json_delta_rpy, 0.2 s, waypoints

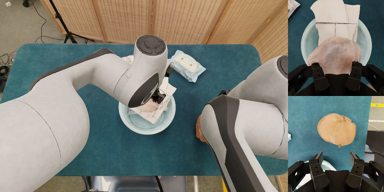R 388 -261 274, 0 -1 -100, -100 -7 0, 59. L 485 -19 192, 0 -1 -100, -52 -86 1, 53. Camera 229 -11 849, 36 1 -93, 6 -100 1

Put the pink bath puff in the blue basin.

{"left": {"position": {"x": -0.7, "y": 0.3, "z": -0.9}, "rotation": {"roll": 0.1, "pitch": 0.0, "yaw": 0.0}, "grip": 0.15}}
